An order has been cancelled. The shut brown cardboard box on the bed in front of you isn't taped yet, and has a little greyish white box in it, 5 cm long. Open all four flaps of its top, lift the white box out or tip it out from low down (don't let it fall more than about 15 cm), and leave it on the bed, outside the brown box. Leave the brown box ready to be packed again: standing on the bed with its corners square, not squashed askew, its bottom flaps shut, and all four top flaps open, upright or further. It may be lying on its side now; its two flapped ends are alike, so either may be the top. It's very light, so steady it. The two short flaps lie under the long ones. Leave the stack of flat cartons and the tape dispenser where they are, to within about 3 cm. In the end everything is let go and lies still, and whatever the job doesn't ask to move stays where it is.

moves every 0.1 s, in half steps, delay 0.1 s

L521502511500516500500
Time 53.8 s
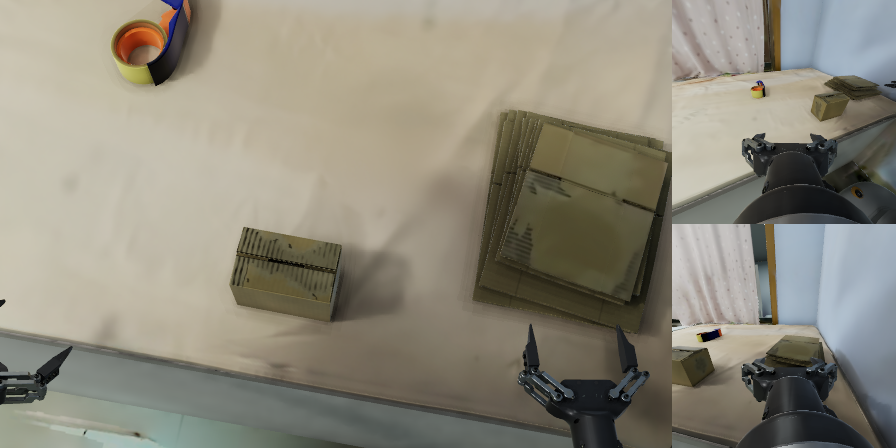C570 R571762315501528596600503498103e559740153 L410762318547555569583499444103e412739187

L542504520500530500500
L549504528498536501500e410460539
L549506526498536501500e404448541
L545512521497536503500
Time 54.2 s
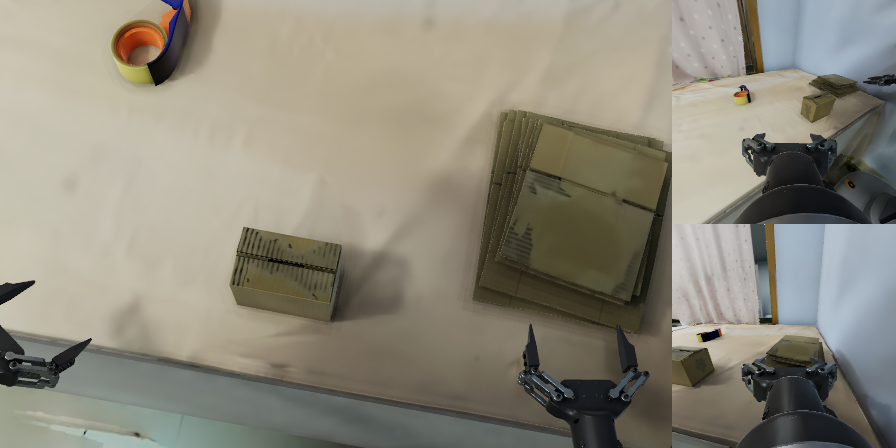C570 R571762315501528596600503498103e559740153 L419761322560555558569500428103e401736194

L547514521496534501500
L549508526498536501500e426454569
L547506527501536502500e422440575
L542512525499534503500
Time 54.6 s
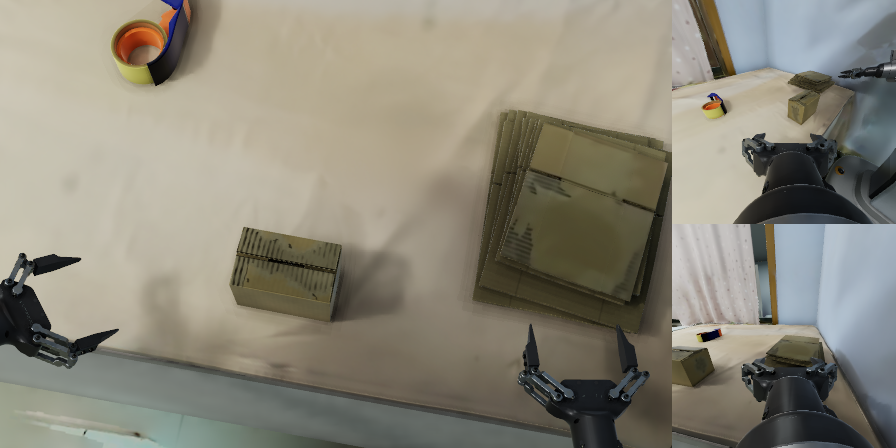C570 R571762315501528596600503498103e559740153 L430762327573556540548500412103e386727207

L545510523498534501500
L547506527499536503500e451442600
L545506528499536503500e451430607
L541510527500534504500
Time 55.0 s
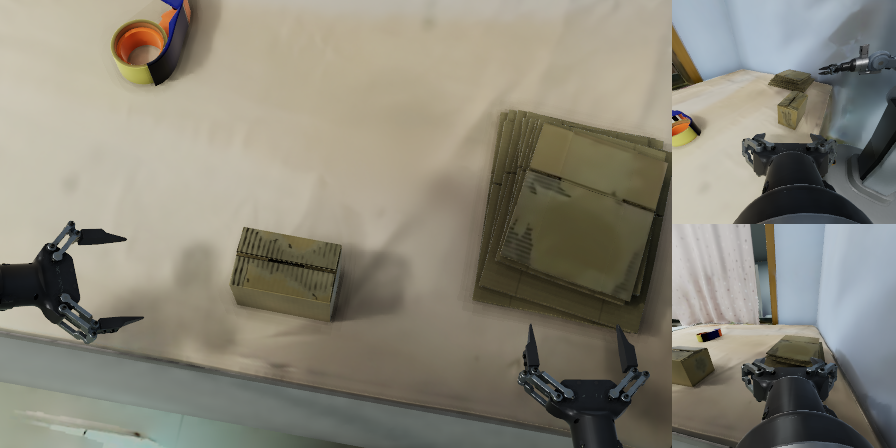C570 R571762315501528596600503498103e559740153 L440763332580557519523500403103e376718226

L542510526499534503500
L524502518500520500500e492468568
L519500521501516502500e497474559
L521508515500520504500
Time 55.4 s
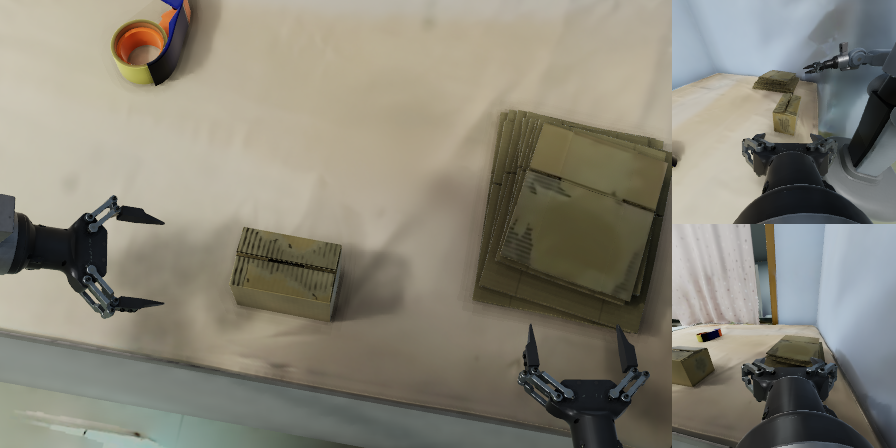C570 R571762315501528596600503498103e559740153 L448765335582558503503500400103e374712244

L531500520500522500500
L517500515500512500500e507494540
L512500515502508499500e500480534
L507504508501510502500
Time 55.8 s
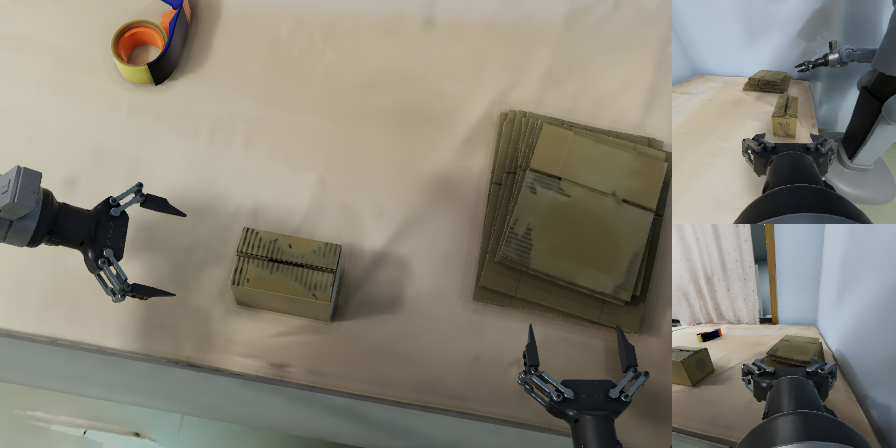C570 R571762315501528596600503498103e559740153 L453765338581558493491500400103e377713254

L514502508500510500500
L514502508500508500500
L510502509500508500500e502480527
L511500506500508500500e498472529
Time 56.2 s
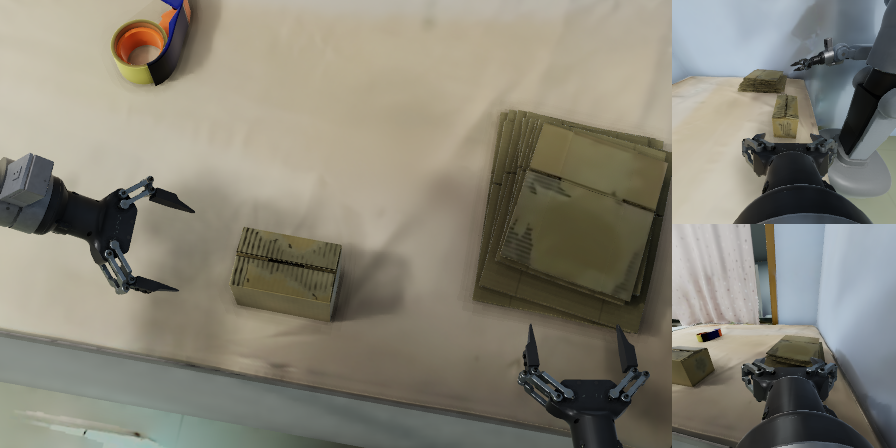C570 R571762315501528596600503498103e559740153 L455765339580558487484500401103e379713259

L503502507501506502500
L507500508500506500500
L506502504
Le495480510
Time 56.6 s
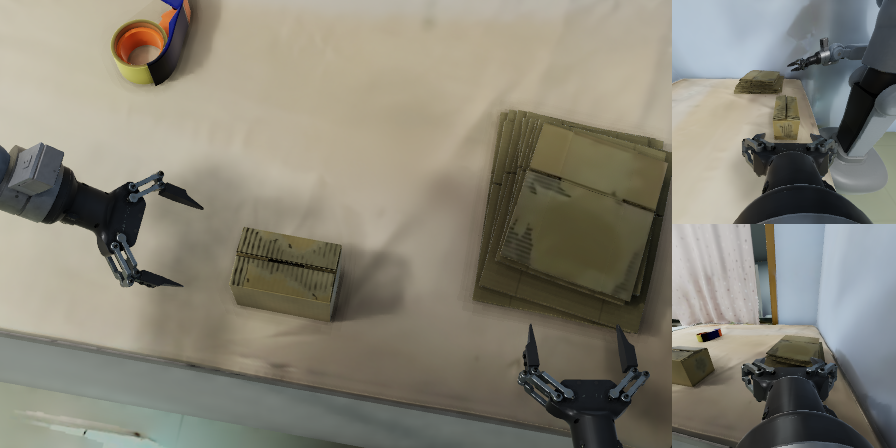C570 R571762315501528596600503498103e559740153 L457766340579559484480500402103e380710264

Le491476505
L496502501
hold
hold
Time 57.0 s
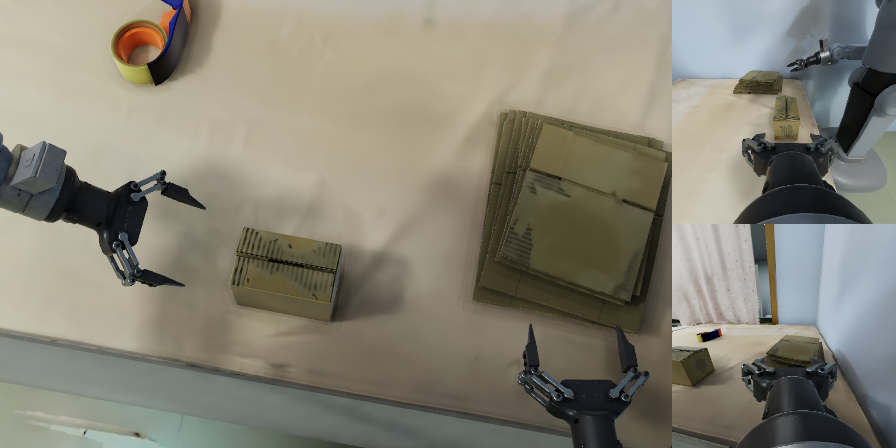C570 R571762315501528596600503498103e559740153 L457766340579559483479500402103e379708265

hold
hold
hold
hold
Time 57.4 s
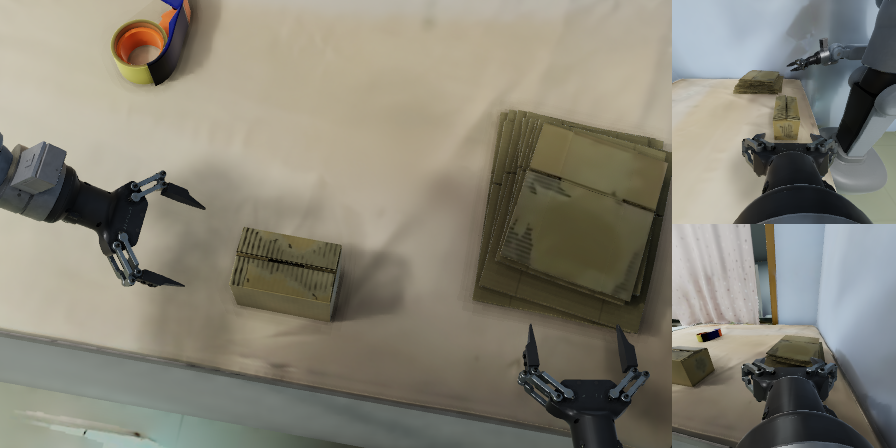C570 R571762315501528596600503498103e559740153 L457766340579559483479500402103e379708265

hold
L525516497
L549532494
L542526488
L538524487e501496508
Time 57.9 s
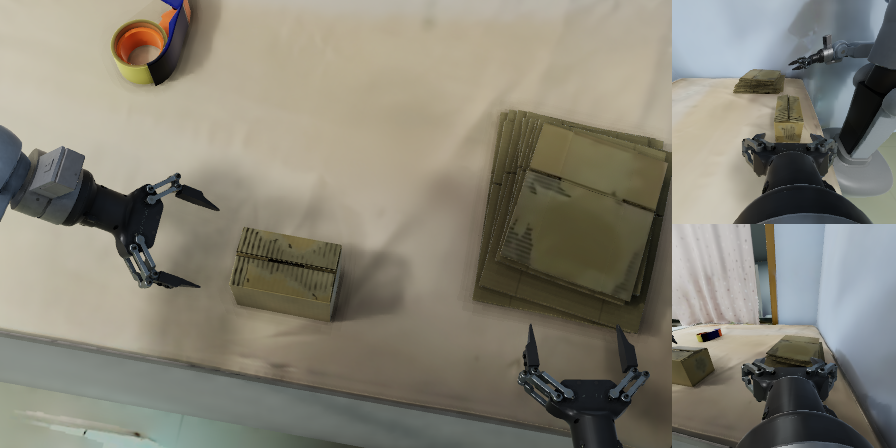C570 R571762315501528596600503498103e559740153 L463769340579559484480500402103e380709265

L540528493e502494510
L532522488
L529518491
L530520495
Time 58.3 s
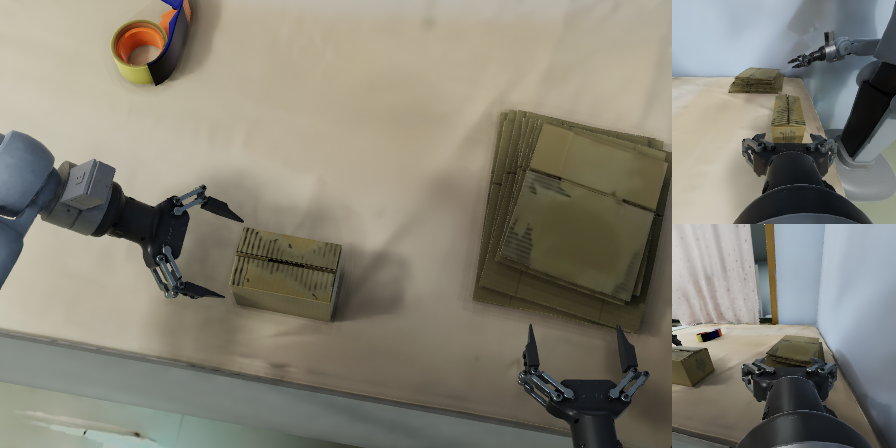C570 R571762315501528596600503498103e559740153 L469774339579559484480500402103e381710267

L532522490
L518512491e500492506
L513510495e498488507
L510510498
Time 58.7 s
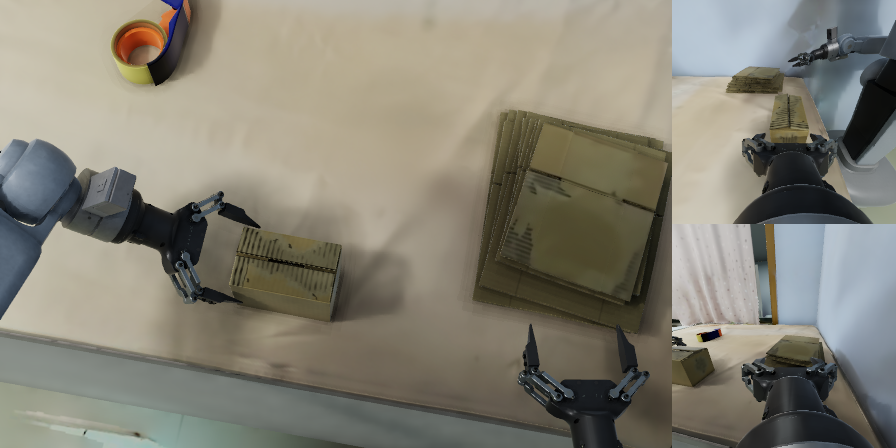C570 R571762315501528596600503498103e559740153 L474777338579558484480500402103e382711268

L514510497
L513508495
L513508495
L510508494
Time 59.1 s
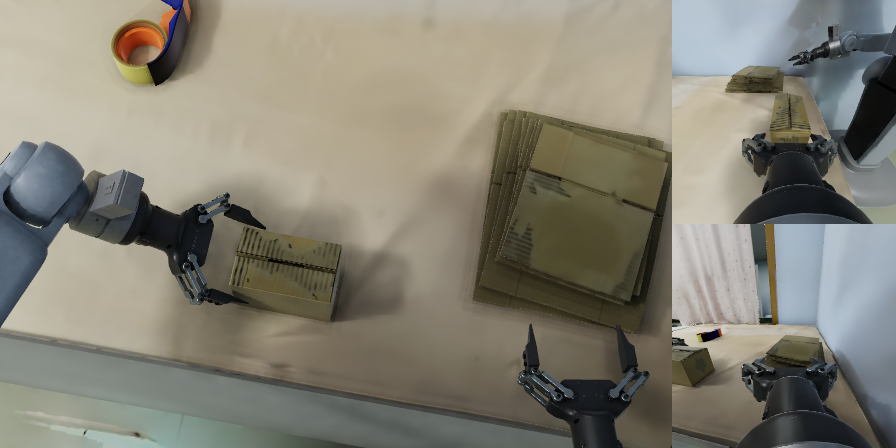C570 R571762315501528596600503498103e559740153 L476779338579559484480500402103e382710269

L512508493e500492504
L510508494e498490507
L506504498
hold
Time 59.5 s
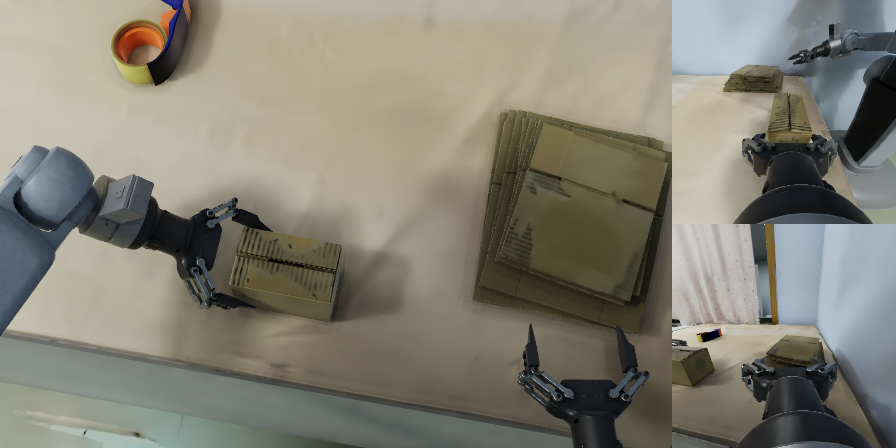C570 R571762315501528596600503498103e559740153 L478780337579559483480500402103e383710269

hold
hold
hold
R500500500500500500460 L500500500500500500460
R500500500500500500460 L500500500500500500460
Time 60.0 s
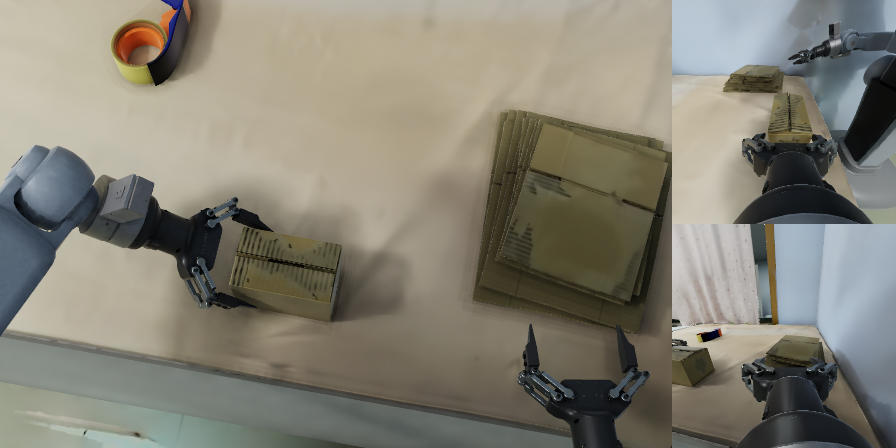C570 R571762315501528596600503498099e559740153 L478780337579559484480500402099e383710270

R500500500500500500460 L500500500500500500468
R500500500500500500460 L500500500500500500485
R500500500500500500460 L500500500500500500485
R500500500500500500460 L500500500500500500485
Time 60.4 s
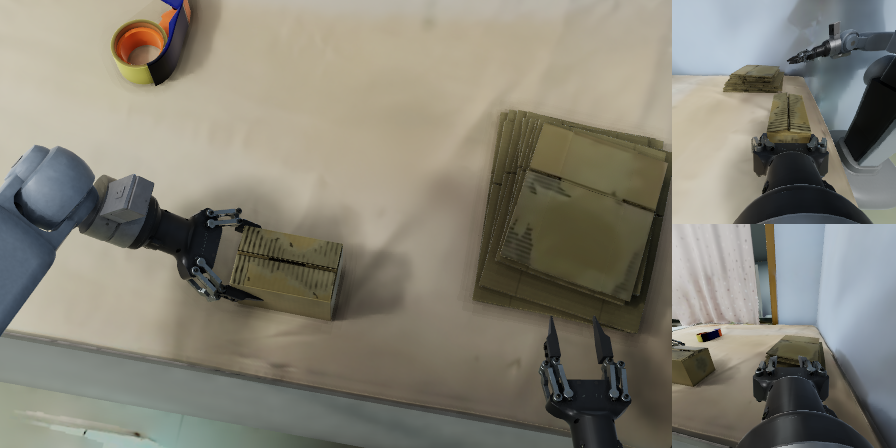C570 R571762315501528596600503498042e559740153 L478780337579559484480500402079e383710270

R500500500500500500466
R500500500500500500480
R500500500500500500494
hold
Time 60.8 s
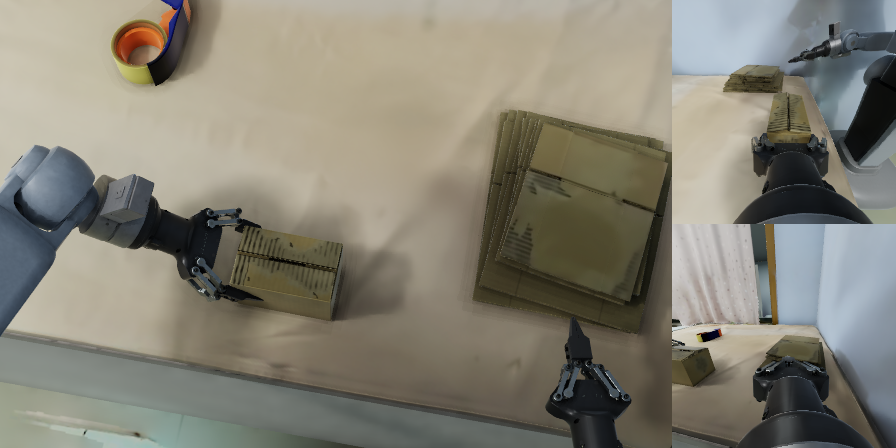C570 R571762315501528596600503498000e559740153 L478780337579559484480500402079e382709269

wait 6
L499458509510500494490
L501416519520500486490
L502400533528500483490
L506410536531502481490
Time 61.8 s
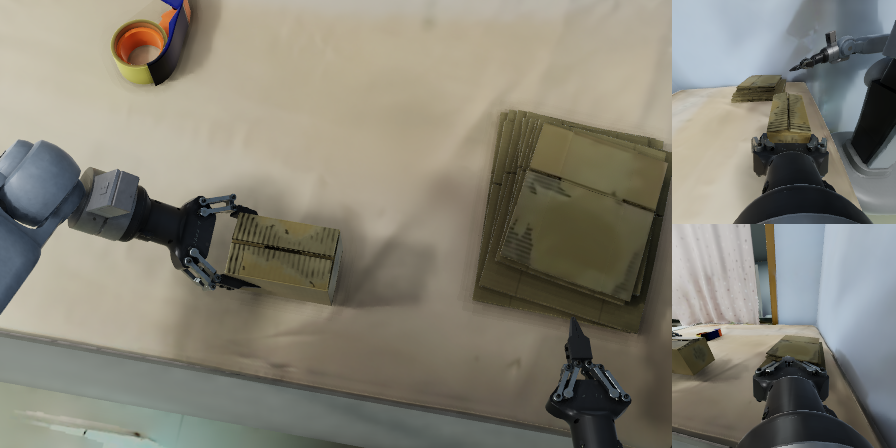C570 R571762315501528596600503498000e559740153 L478770340583555489480511403079e380707267

L507426540533500481490
L503436546534498483490
L504448543533498485490
L503452546535496486490
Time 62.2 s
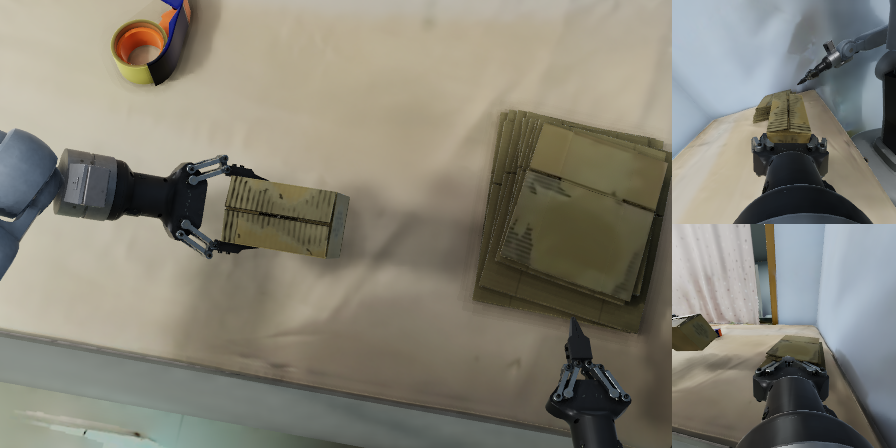C570 R571762315501528596600503498000e559740153 L479754349589545502483537409079e378704265

L503460546535494486490e502516489
L503466546534494489490e505524490
L505470547534494489490
L504472550535492491490
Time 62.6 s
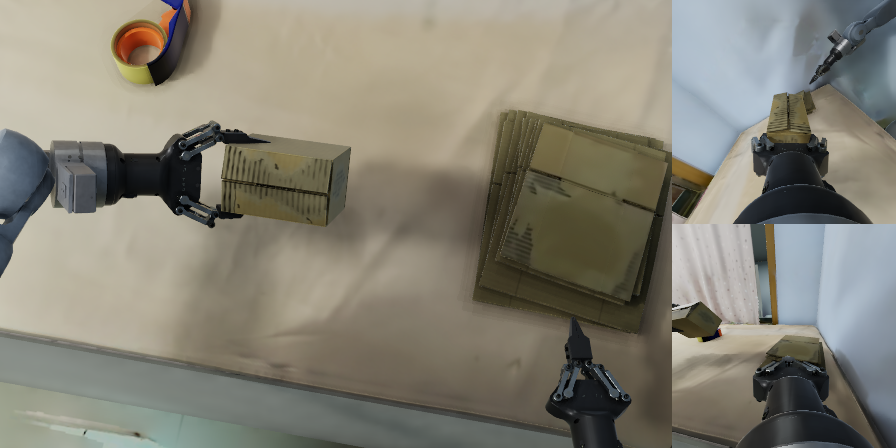C570 R571762315501528596600503498000e559740153 L480746359593534516491561421079e378707263

L504478550534492493490
L505480547536492494490
L504484550536490494490e519544495
L504486550535488495490e525550492
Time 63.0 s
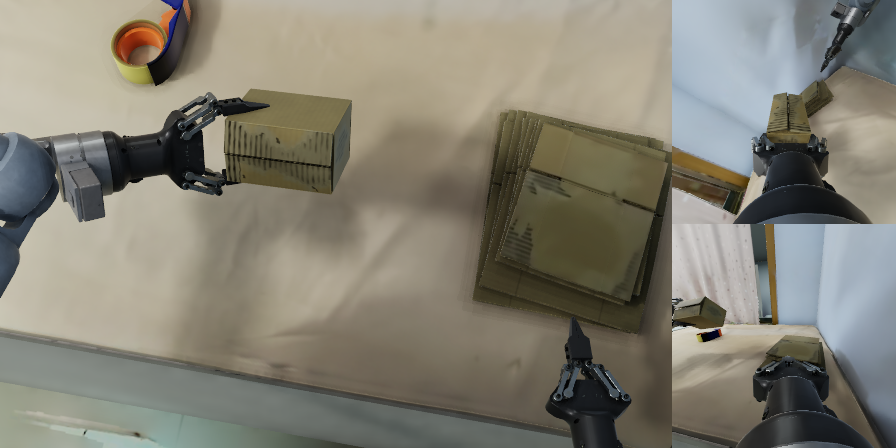C570 R571762315501528596600503498000e559740153 L481741370592525529497580441079e380711263

L504488550533488496490
L502488549533488498490
L501494530521492498490
L501498525517494500490
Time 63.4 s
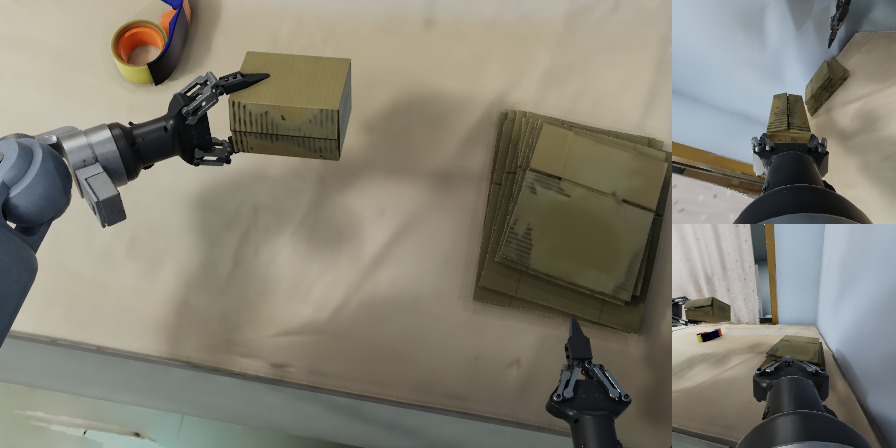C570 R571762315501528596600503498000e559740153 L481739380590515541502592461079e385720262

L500496532522492500490
L503496531519490499490
L500500517511494500490
L501498514509496501490
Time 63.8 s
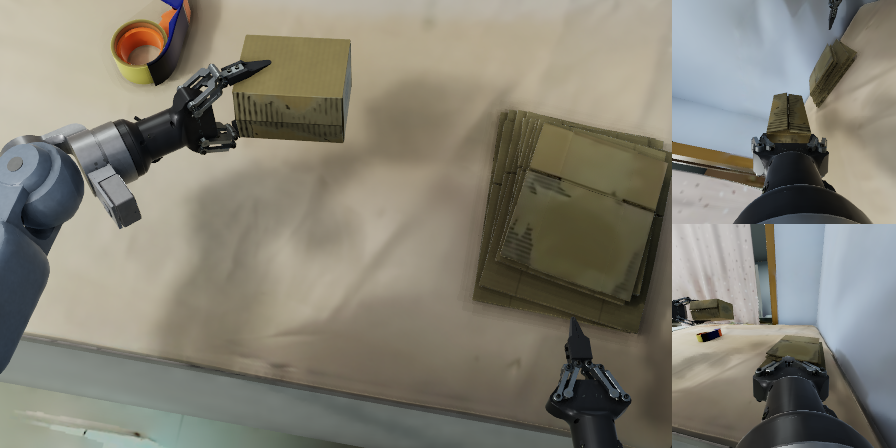C570 R571762315501528596600503498000e559740153 L482738385587510548503597474079e388724263

L500496517511496500490e498494507
L502496516510496498490e497492508
L497500514509496501490
L497500514507494502490
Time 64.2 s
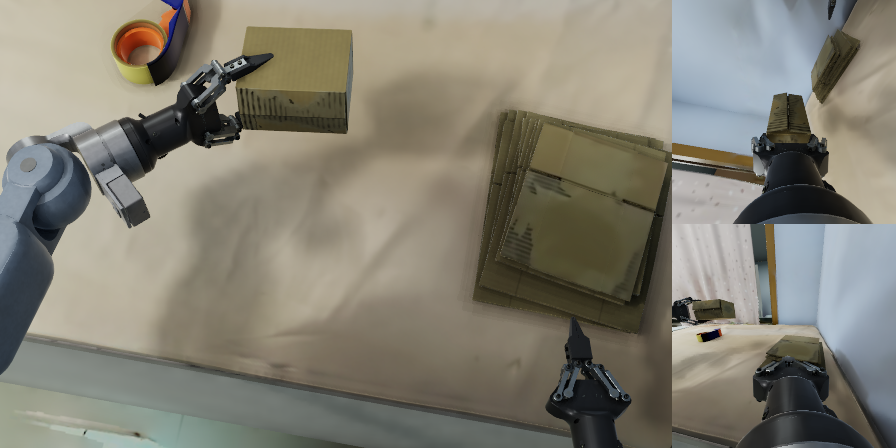C570 R571762315501528596600503498000e559740153 L482738388586506550504598481079e389724264

L501498513507496502490
L502498510506498500490
L500498511506496500490e495488508
L499498509e492484507
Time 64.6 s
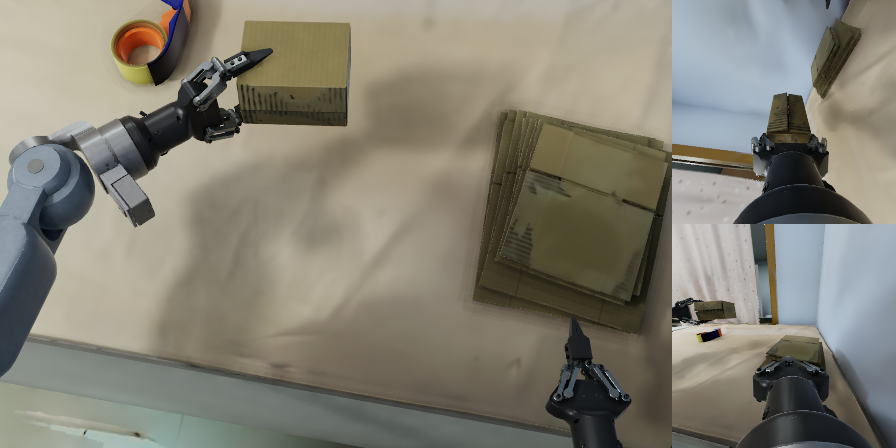C570 R571762315501528596600503498000e559740153 L482738390585505553503599486079e389725264

L501500502
hold
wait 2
R495500508e501506508
R479496534503498503500e503524529
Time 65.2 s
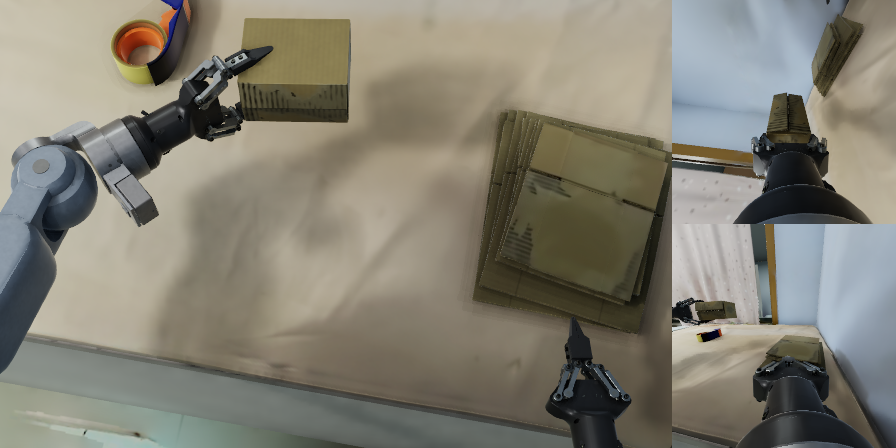C570 R571762315501528596600503498000e560741154 L482738391584504554503599487079e388723265

R455492567505494509500e506546560
R434484596507492512500e509562591
R413470619509488512500e512568620
R391456634511482506500e514566641
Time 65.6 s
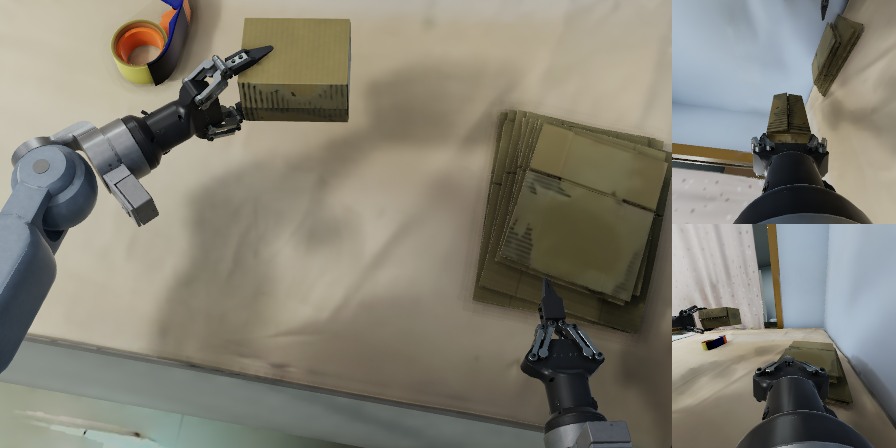C570 R561759330496524597600508503000e561749168 L482738391584504554503599487079e388723265

R379442637510480503500e517556654
R373430631510480498500e518540663
R370420619510478494500e519524660
R378426601509480490500e517510648
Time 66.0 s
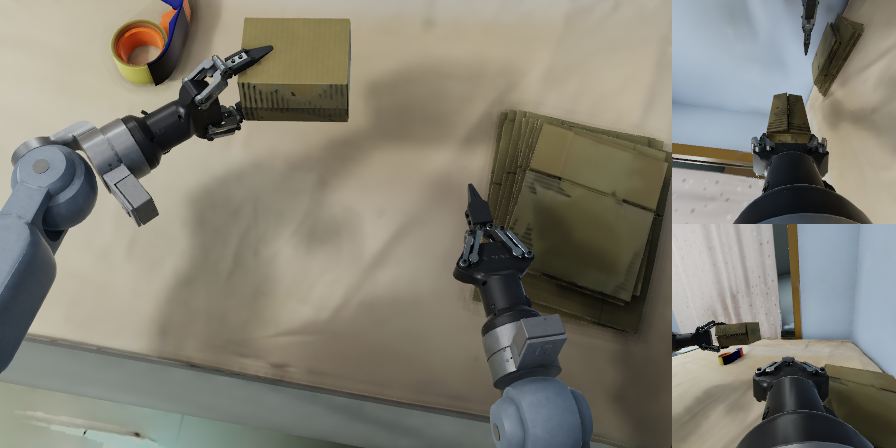C570 R536747356482517597598508517000e564759197 L482738391584504554503599488079e388723265

R400432580509484490500e514498625
R424450557505486492500e510492597
R455470534502492493500e506492560
R482490514e501496525
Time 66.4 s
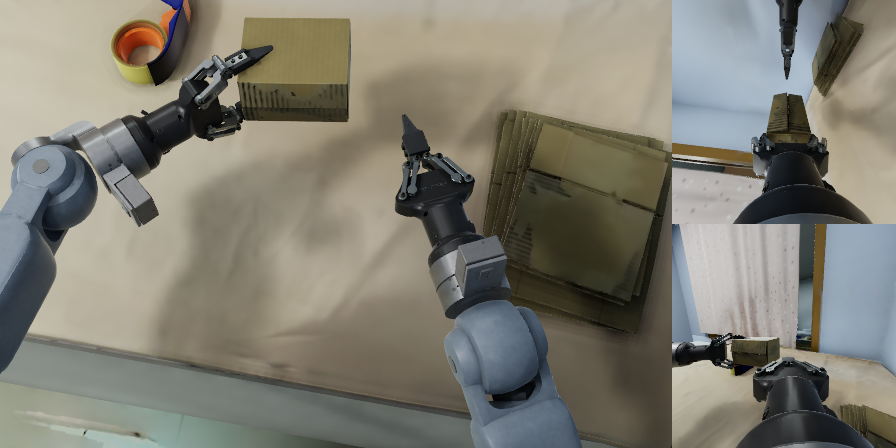C570 R519734371473513595596501527000e567759220 L482738391584504554503599487079e388723265

R493500503
R498504501
R498504501
hold
hold
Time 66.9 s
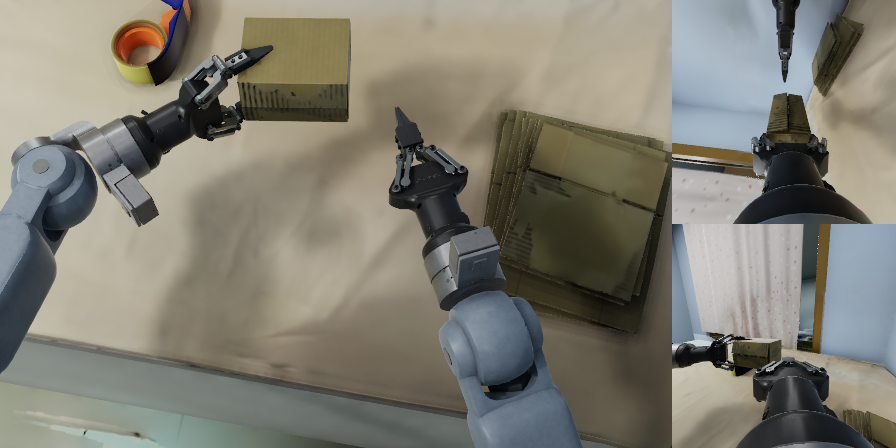C570 R517734372472514595596500528000e567759223 L482738391584504554503599488079e388723265

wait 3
L519498488
L537496479
L533500479
L530500482497502499490
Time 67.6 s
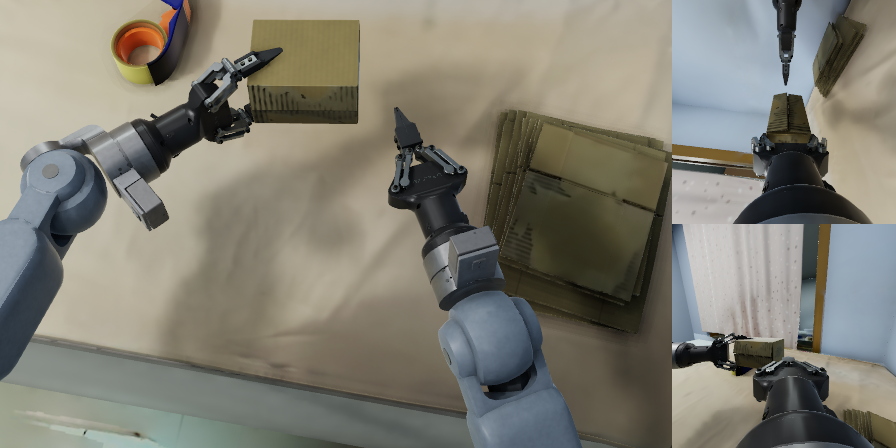C570 R517734372472514595596500528000e567759223 L486737389584504554503599488079e388723264

L530502484
L533500481e496494501
L525504486e495492504
L518500491
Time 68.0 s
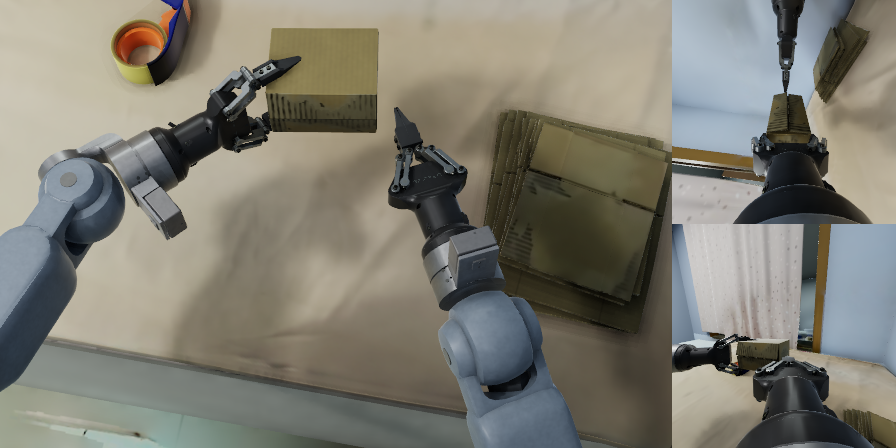C570 R517734372472514595596500528000e567759223 L491737386584504554504599487079e388723264

L516498496
L517500493
L515502494
L511502496
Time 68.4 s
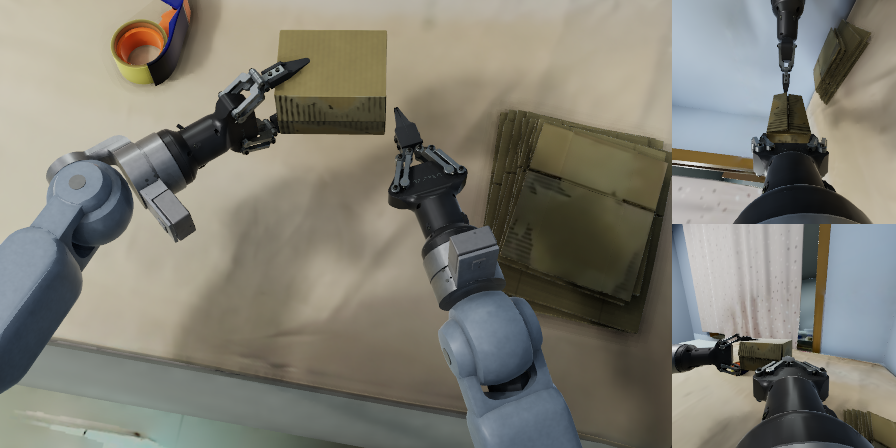C570 R517734372472514595596500528000e567759223 L493736385584504554504599487079e388723264

L511504496
L514502497
L516502496e501496508
L512502498e498492507
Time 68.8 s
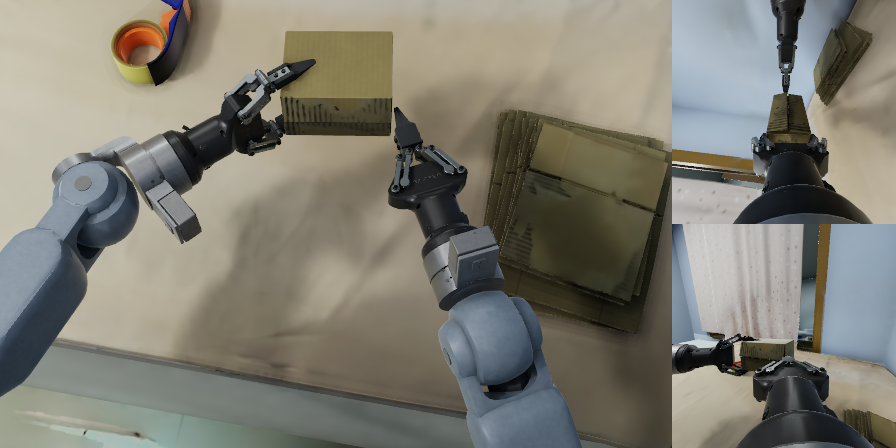C570 R517734372472514595596500528000e567759223 L495736385584504554504599487079e388723264

L506500498
L504500499
L504500499
L503500497
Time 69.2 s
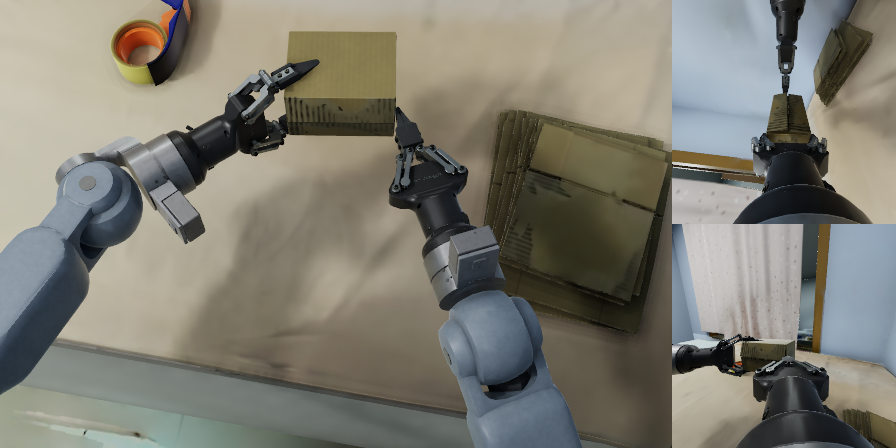C570 R517734372472514595596500528000e567759223 L496737385584504554503599487079e388722265

L503500497
L504500499
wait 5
L501502504
L502502510
L500504517
R495500498 L499506520
R495500498 L497504514
